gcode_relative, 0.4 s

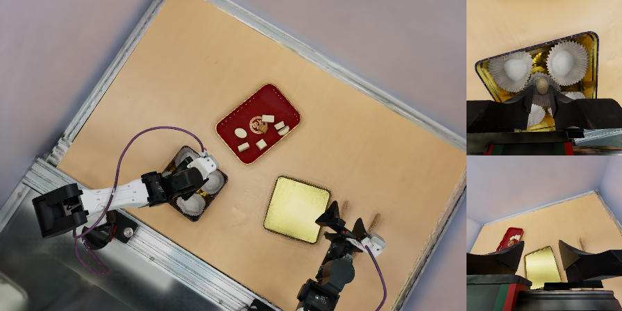R 361 -277 235, 98 6 -20, -2 -94 -34, 81. L 228 143 29, 48 -16 -86, -31 -95 0, 37. Camera 183 -42 1485, 12 8 -99, 52 -85 0

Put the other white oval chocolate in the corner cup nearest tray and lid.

T2 G91 G1 X0.9 Y0.3 Z46.0 A-6.6 B-8.4 C0.0 S37.2
